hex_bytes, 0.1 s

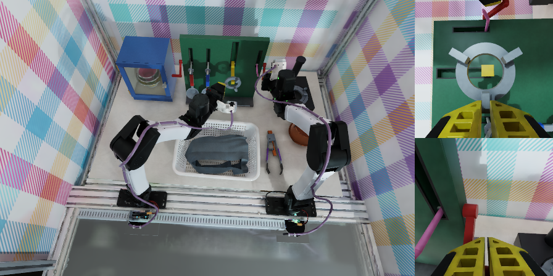R 270 726 693, -9 28 96, 100 0 9, 2. L 66 704 602, 53 1 85, -1 100 0, 8. Camera 944, 0 89 46, 100 0 0

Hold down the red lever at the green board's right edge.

800800800800800800F897CE81F85C7FE7F87FCFFF
